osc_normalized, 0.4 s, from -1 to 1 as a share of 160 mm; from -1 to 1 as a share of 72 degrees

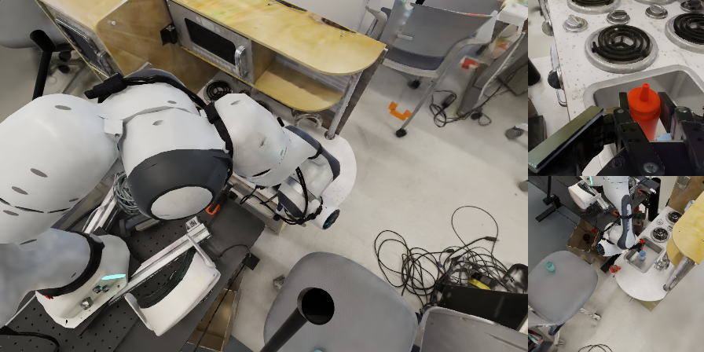R 523 -128 73, 23 85 -47, 97 -25 1, 32. Camera 224 -361 888, 30 23 -92, 60 -80 0

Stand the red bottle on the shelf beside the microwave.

[0.189, 0.027, 0.500, 0.005, 0.001, -0.207, 1.00]
